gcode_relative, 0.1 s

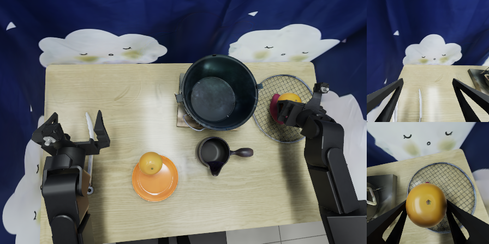R 445 -397 114, 59 -9 -81, -22 -97 -5, 72. L 440 219 210, 93 -2 -36, -2 -100 0, 99. Camera 334 26 733, 14 -12 -98, -9 -99 10

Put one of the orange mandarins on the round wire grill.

T1 G91 G1 X6.8 Y-10.5 Z-2.6 A-0.1 B0.1 C-0.9 S45.3
